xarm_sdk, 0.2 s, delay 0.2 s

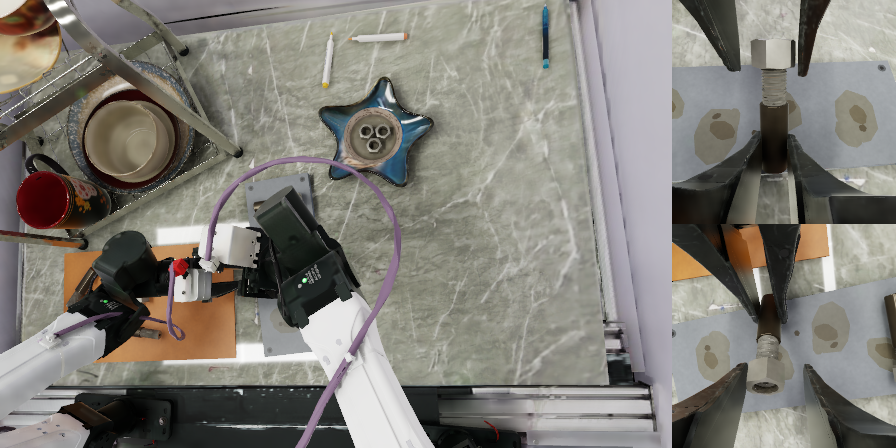R 290 -3 104, -6 74 -67, 99 -2 -11, 47. L 277 43 67, 7 -96 -28, -100 -9 4, 21. Camera 304 -194 707, 10 15 -98, 3 -99 -14
right.set_servo_cartesian([289.6, -2.6, 104.1, -170.3, -47.2, 81.8])
right.set_gripper_position(450)
left.set_servo_cartesian([277.3, 43.0, 67.3, 171.8, -73.3, -77.2])
left.set_gripper_position(198)

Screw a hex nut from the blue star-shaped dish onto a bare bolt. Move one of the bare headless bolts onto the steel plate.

right.set_servo_cartesian([282.8, -10.9, 104.1, -210.2, -35.6, 141.5])
right.set_gripper_position(441)
left.set_servo_cartesian([278.3, 43.1, 69.1, 173.0, -73.5, -78.2])
left.set_gripper_position(0)
